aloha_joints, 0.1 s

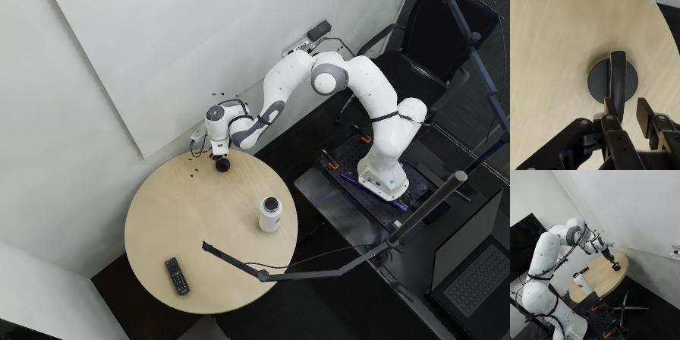R joints 12 55 33 -95 -41 137 -127, 503 440 96, 2 -2 -100, 21 -98 2, 26. Camera -226 870 1582, 35 -30 -89, -65 -76 0
[0.217, 0.952, 0.577, -1.650, -0.721, 2.383, -2.224, 0.30]

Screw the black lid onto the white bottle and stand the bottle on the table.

[0.209, 0.974, 0.583, -1.625, -0.695, 2.383, -2.249, 0.30]
